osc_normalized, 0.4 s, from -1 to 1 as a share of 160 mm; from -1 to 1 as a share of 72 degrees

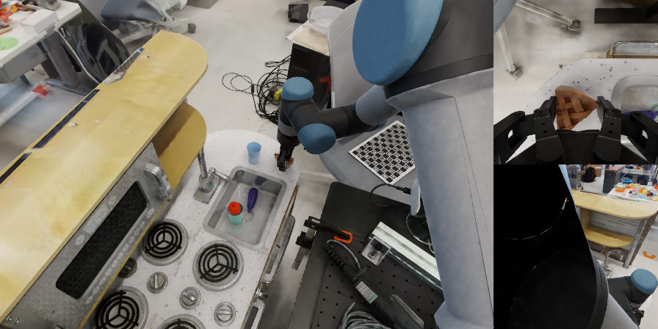R 513 -367 36, 0 0 -100, -5 100 0, 48. Camera 367 231 803, 26 -55 -79, -90 -43 0

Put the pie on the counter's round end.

[0.000, 0.000, -0.016, 0.000, 0.000, 0.000, -0.56]
